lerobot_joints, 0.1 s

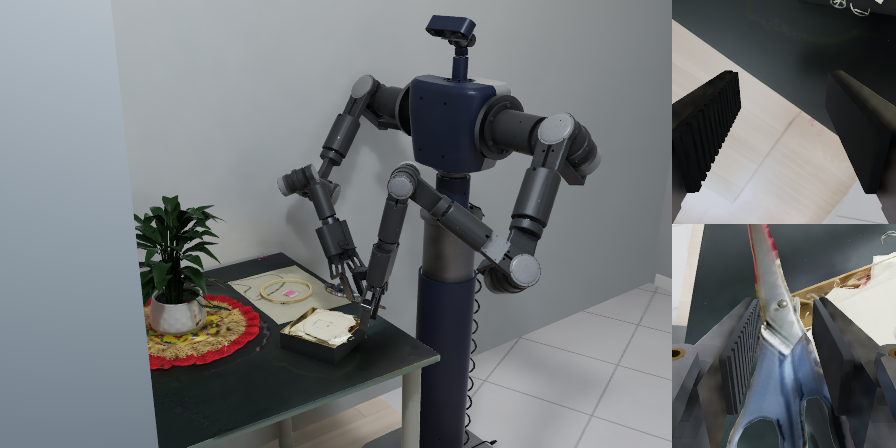R joints -51 100 57 -76 41 94 -50, 431 112 113, -5 54 -84, 100 9 0, 29. L joints -129 -75 126 -105 -42 113 7, 533 303 151, 11 -17 -98, -83 -56 1, 47. Camera 1374 1420 893, -52 -78 -34, -83 56 0
{"right_j1.pos": -51.3, "right_j2.pos": 100.2, "right_j3.pos": 57.3, "right_j4.pos": -76.3, "right_j5.pos": 41.2, "right_j6.pos": 94.2, "right_j7.pos": -50.5, "right_grip.pos": 38, "left_j1.pos": -129.0, "left_j2.pos": -75.1, "left_j3.pos": 125.9, "left_j4.pos": -104.8, "left_j5.pos": -42.4, "left_j6.pos": 113.2, "left_j7.pos": 6.8, "left_grip.pos": 62}

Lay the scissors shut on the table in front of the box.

{"right_j1.pos": -54.0, "right_j2.pos": 101.7, "right_j3.pos": 54.1, "right_j4.pos": -76.1, "right_j5.pos": 42.2, "right_j6.pos": 92.7, "right_j7.pos": -54.2, "right_grip.pos": 0, "left_j1.pos": -129.0, "left_j2.pos": -75.1, "left_j3.pos": 125.9, "left_j4.pos": -104.8, "left_j5.pos": -42.4, "left_j6.pos": 113.2, "left_j7.pos": 6.8, "left_grip.pos": 64}
